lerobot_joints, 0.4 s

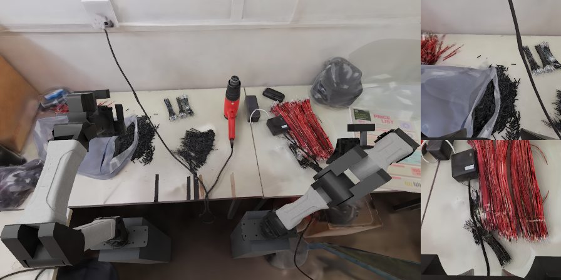R joints -63 106 87 -72 -36 -67, 206 -530 117, 52 27 -81, 13 -96 -24, 38. L joints 0 72 69 -42 0 -1, 331 270 216, 71 0 -70, 1 -100 1, 74. Camera -109 -43 877, 50 -3 -87, -6 -100 1
{"right_j1.pos": -63.0, "right_j2.pos": 106.1, "right_j3.pos": 87.4, "right_j4.pos": -72.0, "right_j5.pos": -35.7, "right_j6.pos": -66.7, "right_grip.pos": 52, "left_j1.pos": 0.0, "left_j2.pos": 72.2, "left_j3.pos": 69.3, "left_j4.pos": -41.6, "left_j5.pos": 0.2, "left_j6.pos": -1.0, "left_grip.pos": 100}

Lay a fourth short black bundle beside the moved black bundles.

{"right_j1.pos": -65.3, "right_j2.pos": 117.3, "right_j3.pos": 96.2, "right_j4.pos": -76.8, "right_j5.pos": -36.4, "right_j6.pos": -83.9, "right_grip.pos": 54, "left_j1.pos": 0.0, "left_j2.pos": 72.2, "left_j3.pos": 69.3, "left_j4.pos": -41.6, "left_j5.pos": 0.2, "left_j6.pos": -1.0, "left_grip.pos": 100}
